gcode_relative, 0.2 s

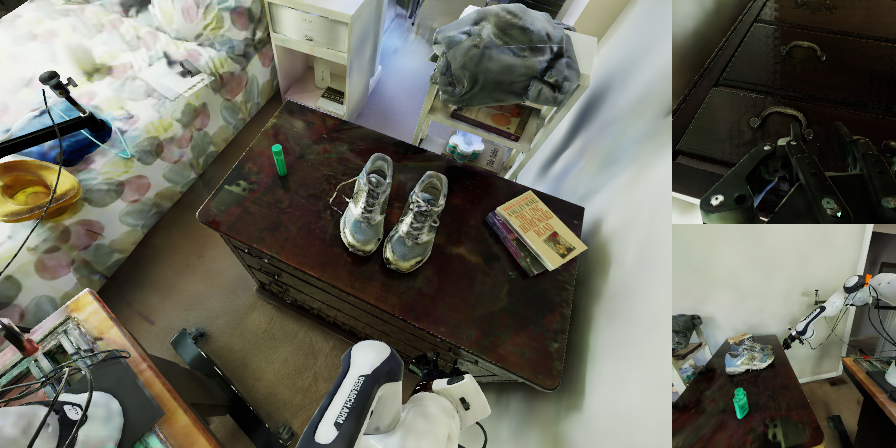R 586 -460 -71, 63 -3 -77, -26 93 -25, 35. Camera 378 -298 709, 35 30 -89, 66 -75 1

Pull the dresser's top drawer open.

G91 G1 X4.1 Y0.2 Z-5.1 A0.0 B0.0 C0.0 S35.5
